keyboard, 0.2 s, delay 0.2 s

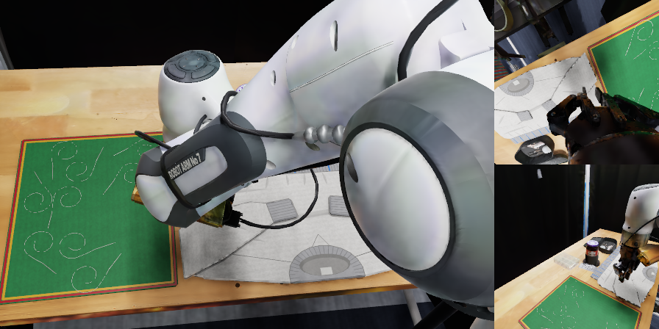R -30 766 442, 2 100 -1, -95 2 31, 24. Camera 856, 6 81 58, 100 -8 0

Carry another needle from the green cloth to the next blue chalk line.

> a25 f7 s12 e2
